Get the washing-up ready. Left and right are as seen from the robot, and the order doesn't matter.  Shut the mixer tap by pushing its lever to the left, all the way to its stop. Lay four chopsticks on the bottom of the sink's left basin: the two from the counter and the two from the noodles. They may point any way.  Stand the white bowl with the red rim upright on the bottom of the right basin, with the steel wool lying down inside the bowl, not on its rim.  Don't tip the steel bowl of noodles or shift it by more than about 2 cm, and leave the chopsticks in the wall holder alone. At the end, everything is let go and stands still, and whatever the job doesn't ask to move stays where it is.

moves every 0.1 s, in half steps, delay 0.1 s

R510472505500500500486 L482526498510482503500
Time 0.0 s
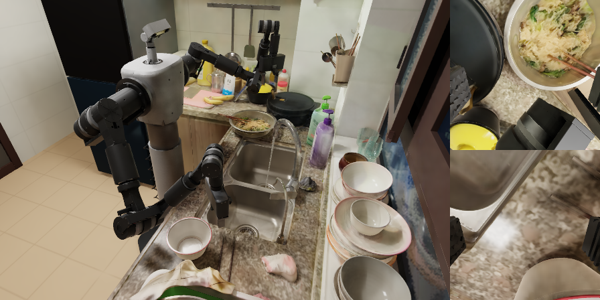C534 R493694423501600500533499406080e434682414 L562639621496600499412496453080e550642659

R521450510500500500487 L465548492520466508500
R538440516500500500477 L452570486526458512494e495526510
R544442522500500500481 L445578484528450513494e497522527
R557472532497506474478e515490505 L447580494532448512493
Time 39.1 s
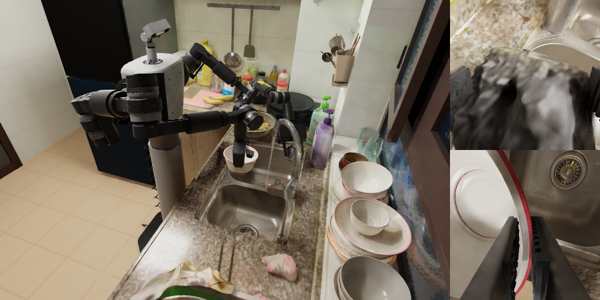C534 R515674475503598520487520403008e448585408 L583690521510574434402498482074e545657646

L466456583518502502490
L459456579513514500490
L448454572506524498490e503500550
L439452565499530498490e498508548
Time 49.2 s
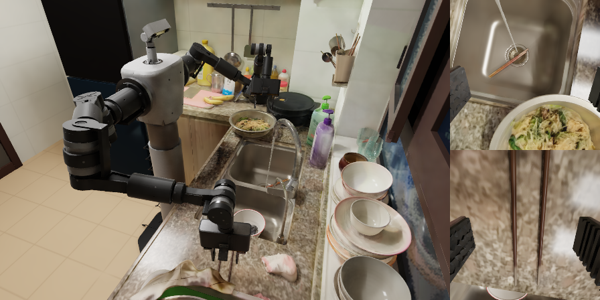C534 R500692378501600500401501514067e415603381 L549654569492588454401500517080e548651662

R494572502501502502500
R494566502
R496556501
R498532501
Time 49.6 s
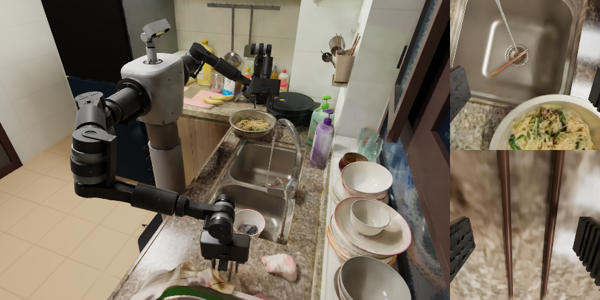C534 R499707378501600501401501514067e417609380 L549654569492588454401500517080e548651662

R498512501e499514498
Re497510499
hold
hold
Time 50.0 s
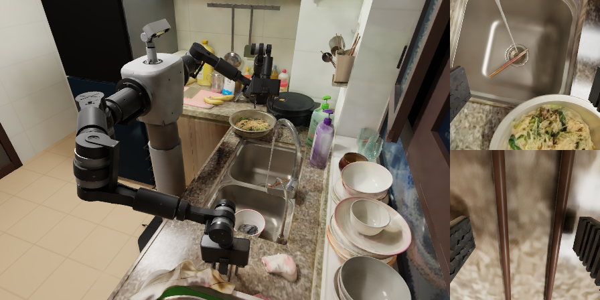C534 R499708378500600500401500514067e417611380 L549654569492588454401500517080e548651662

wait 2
R500504500
R500504500
R498506501
R500506500
R500506500
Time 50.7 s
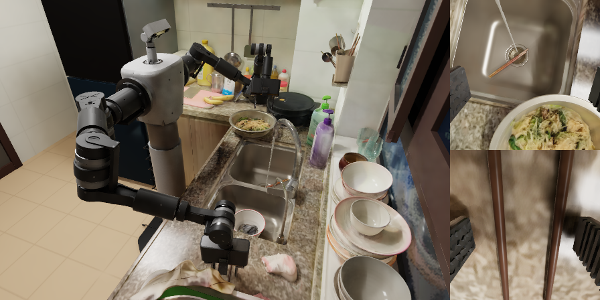C534 R499709378500600500401500514067e417612380 L549654569492588454401500517080e548651662

R500504500
R500504500
R500506500
R500506500
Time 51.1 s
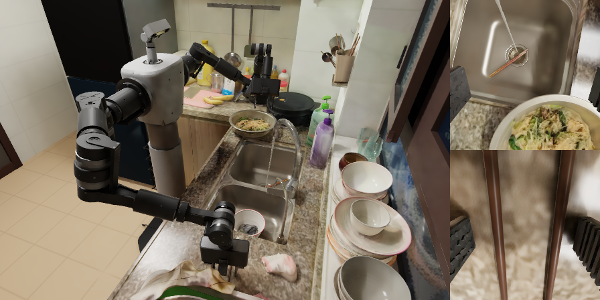C534 R499710378500600501401500514067e417612380 L549654569492588454401500517080e548651662

R500504500
R500504500
R500500500
R500500500
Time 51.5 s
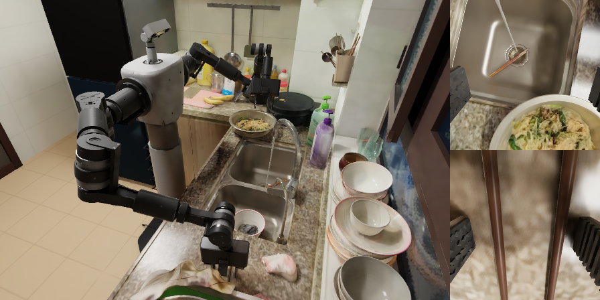C534 R499711378500600501401500515067e417612380 L549654569492588454401500517080e548651662

R500500500
R498496501
hold
R500498500500500500460
R500498500499500498460
R500498500499500498460
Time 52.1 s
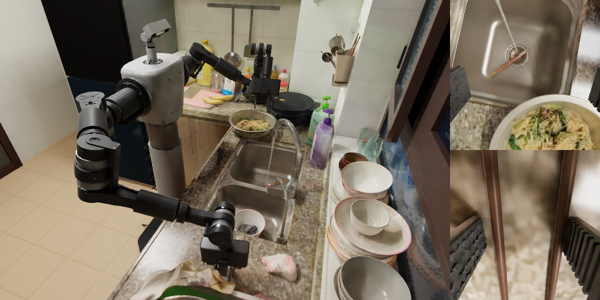C534 R499711379501600501401500515042e417612380 L549654569492588454401500517080e548651662

R499498498500500500466
R499500498500500500478
R500500500500500500490
R500500500500500500490
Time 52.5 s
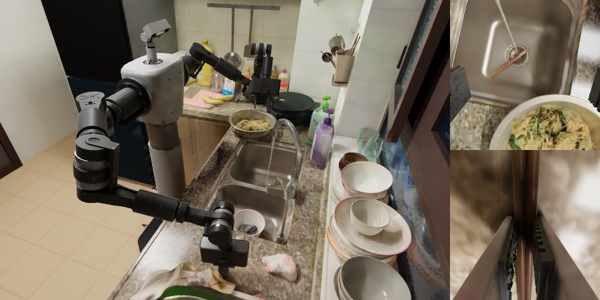C534 R499711379501600501401501514010e417612380 L549654569492588454401500517080e548651662

R500500500500500500490
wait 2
R500482500
R500464500
R502446499
R502438499
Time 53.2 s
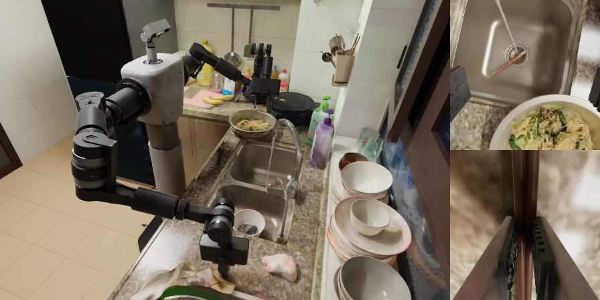C534 R499706378500600500401500514010e416610380 L549654569492588454401500517080e548651662

R504444499
R504456499
R502476499
R502492499
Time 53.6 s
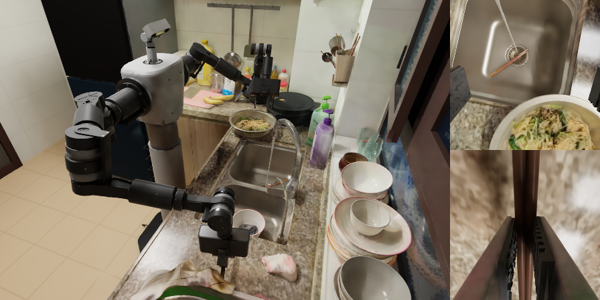C534 R499697378500600500401500514010e415606380 L549654569492588454401500517080e548651662

hold
hold
R504498528500504500490
R508498557500508500490
R515496588502510499490
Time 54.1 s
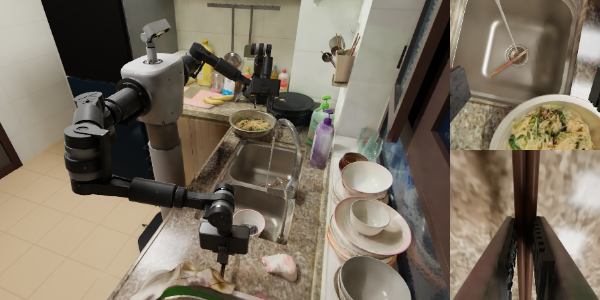C534 R499696383500600500402500518010e416605381 L549654569492588454401500517080e548651662

R519496610503512501490
R519494623503514501490
R522494628502514499490e540514515
R522496628504514499490e545520518
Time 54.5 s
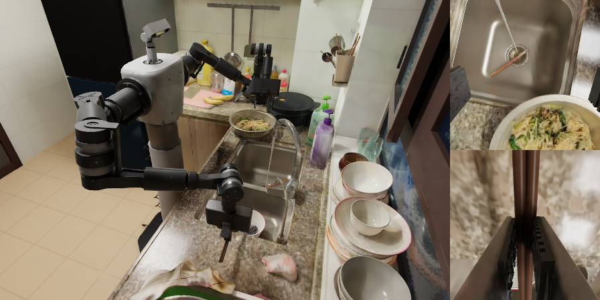C534 R503694404501600501404500529010e422605383 L549654569492588454401500517080e548651662

R522498630504514500490
R522496628503514501490
R522496630503512501490
R520496629504512500490e563518539
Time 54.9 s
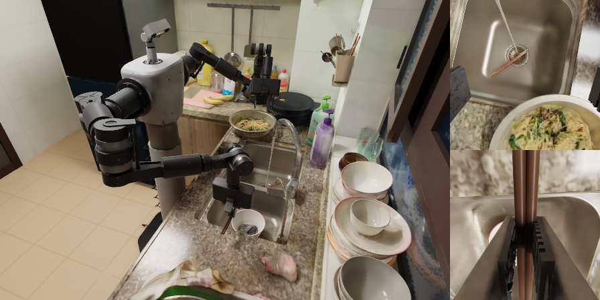C534 R507694430501600503409499541010e432606388 L549654569492588454401500517080e548651662

R520496631504514499490e565524542
R521498633504514500490
R520496631503514501490
R524498630502512499490
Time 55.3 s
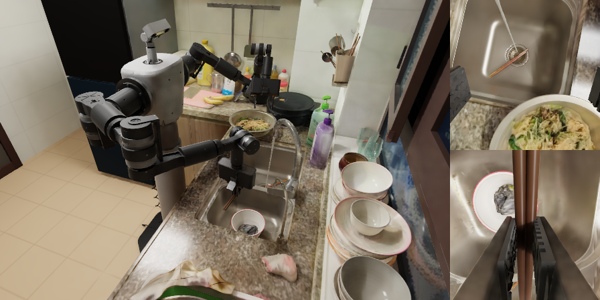C534 R511693456502600506415498552010e445608398 L549654569492588454401500517080e548651662

R527502631502510499490
R529508630e577462593
R532514629e575354647
R544508603490498497490e567382659
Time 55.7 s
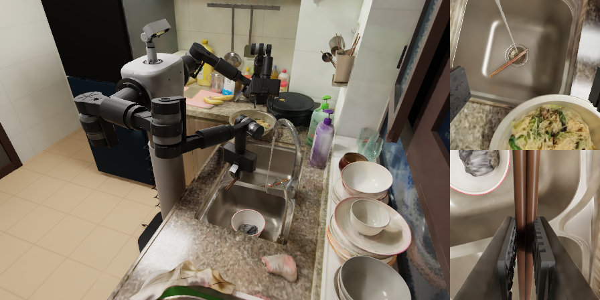C534 R516694484501599510419495558010e460601416 L549654569492588454401500517080e548651662

R542512615495496498490
R540516622
R537516625
R536528621
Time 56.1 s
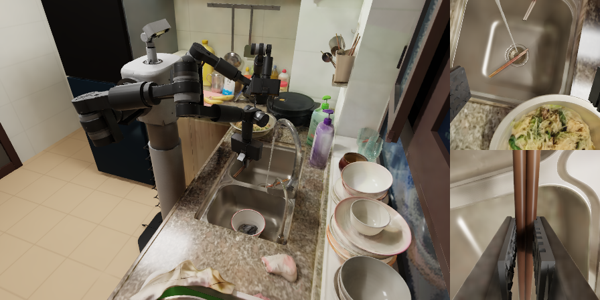C534 R526697511502600508418497557010e472590447 L549654569492588454401500517080e548651662

R535540617
R525578585
R518610555
R510628526
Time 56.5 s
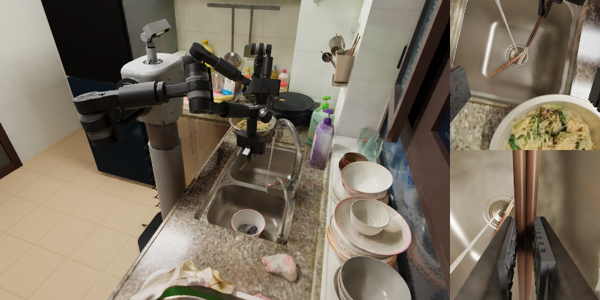C534 R532708527503600508418498557010e478598465 L549654569492588454401500517080e548651662

R504632516
R503634508e506626517
R503634508e500634517
R500628511
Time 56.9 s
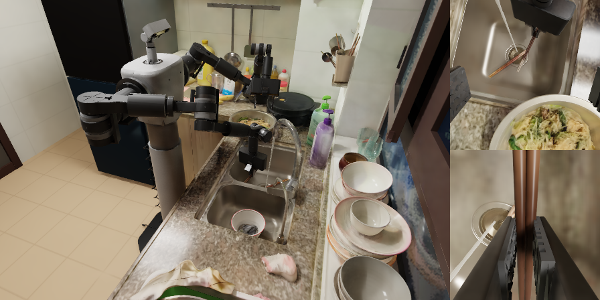C534 R536734528503600506418499557010e481620471 L549654569492588454401500517080e548651662

R501624508
R499598509
R496574508
R496538508
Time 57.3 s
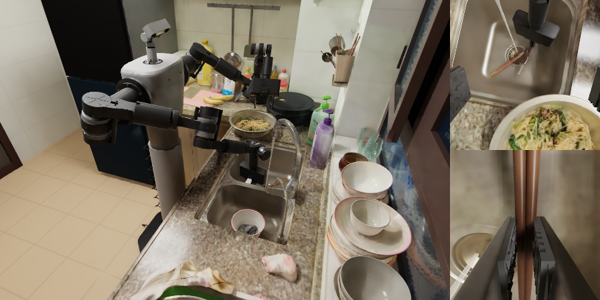C534 R537756529503600507418498557010e479640476 L549654569492588454401500517080e548651662

R496514506
R499502503
hold
hold
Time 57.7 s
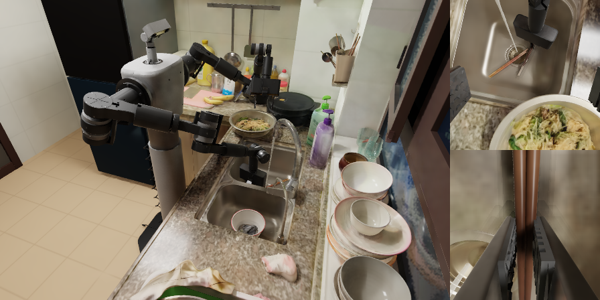C534 R537759530502600507418498557010e477645477 L549654569492588454401500517080e548651662

R500498500500500500520
R500498500500500500520
R500498500500500500511
hold
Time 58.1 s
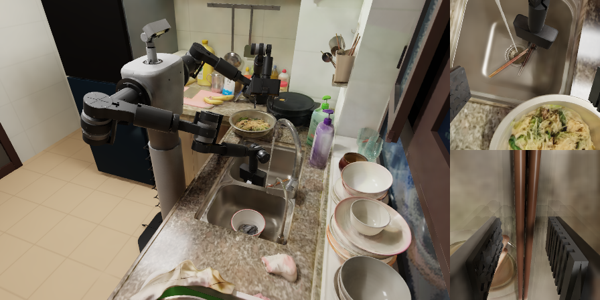C534 R537759530502600507418498557029e477644477 L549654569492588454401500517080e548651662

R497472499e501494480
R496444500e506476464
R497408499
R496388495
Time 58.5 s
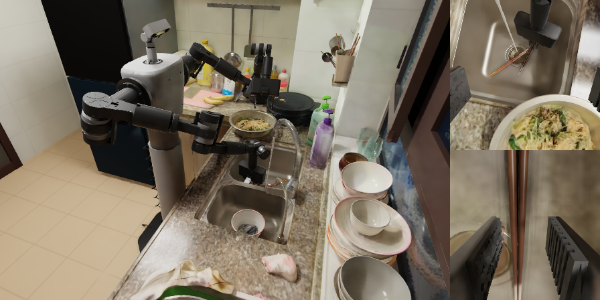C534 R535749531501600507418497557029e478639472 L549654569492588454401500517080e548651662

R498376490
R497372491e505426456
R497370492e504374488
R498370494
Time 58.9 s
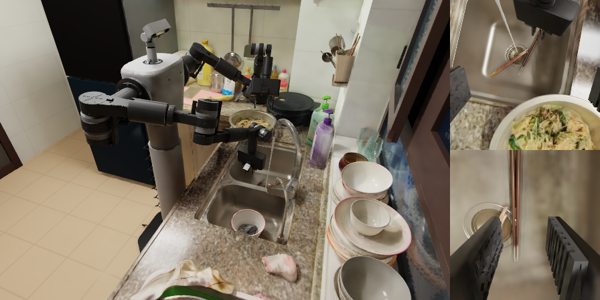C534 R533727531500600509418495557029e480623465 L549654569492588454401500517080e548651662

R502374470490498495506e487348511
R492380477497500497506
R484400468499500498519
R482414458497500499517
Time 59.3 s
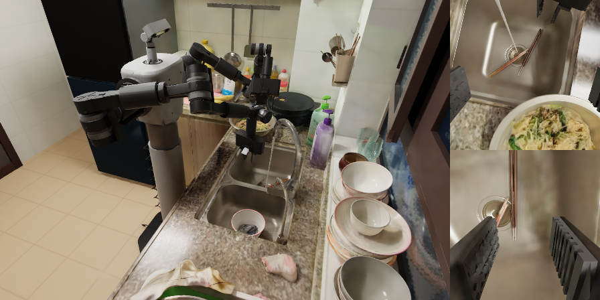C534 R530703528501600508418496557040e477595465 L549654569492588454401500517080e548651662

R478422457499500498522
R478424457499500498516
R480434458499500498517
R483444466499500498511
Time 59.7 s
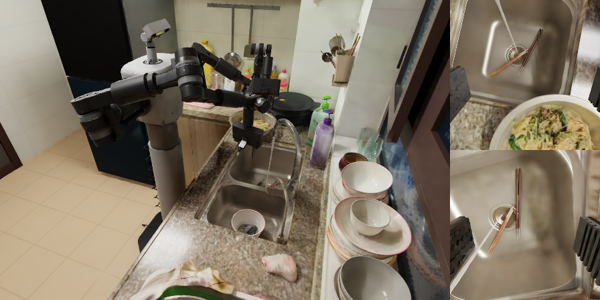C534 R525688519501600507418497557071e472580458 L549654569492588454401500517080e548651662

R491468480e480464492
R500488494e491480503
hold
hold
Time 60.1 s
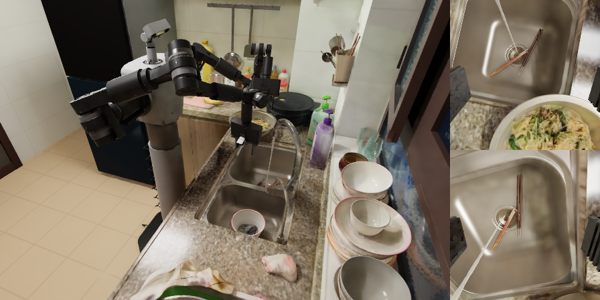C534 R524683516502600507418497557079e469574455 L549654569492588454401500517080e548651662

hold
hold
hold
hold
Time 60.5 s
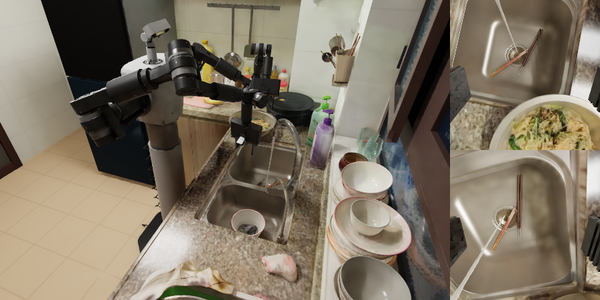C534 R524683516502600507418497557079e469574455 L549654569492588454401500517080e548651662

hold
hold
hold
hold
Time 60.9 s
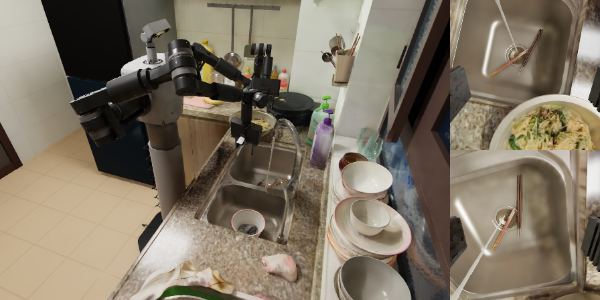C534 R524683516502600507418497557079e469574455 L549654569492588454401500517080e548651662

hold
hold
hold
hold
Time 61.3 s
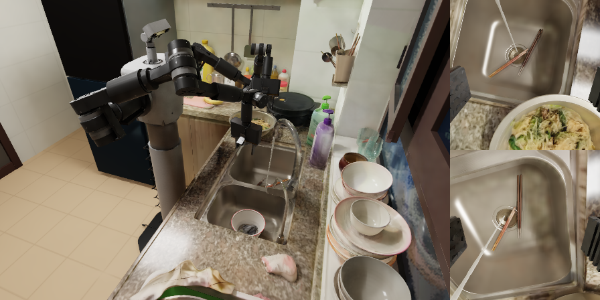C534 R524683516502600507418497557079e469574455 L549654569492588454401500517080e548651662

done
